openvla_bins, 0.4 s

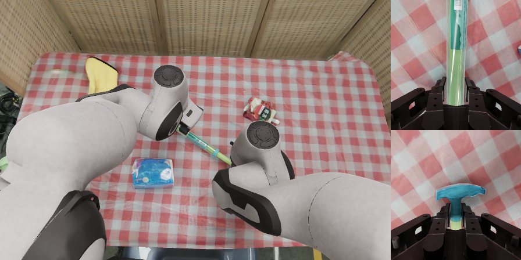R 138 119 836, -2 34 94, -57 77 -29, 16. L -69 -16 882, -2 34 94, -57 77 -29, 26. Camera 864, 2 -33 -94

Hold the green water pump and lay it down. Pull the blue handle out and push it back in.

160 149 122 128 128 128 1 128 128 128 128 128 128 0
